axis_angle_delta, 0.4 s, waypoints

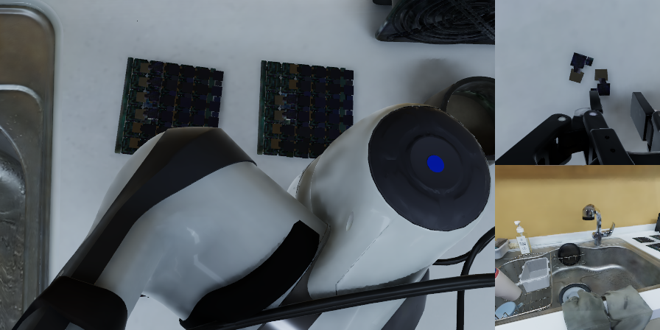R 528 -335 31, 0 3 -100, 41 91 2, 29. Camera 453 -208 699, 23 -13 -97, -3 -99 12

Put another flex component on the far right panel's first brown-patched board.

position: -0.1 -1.0 0.3; rotation: -0.75 0.16 0.64 1.8; gripper: 2.9
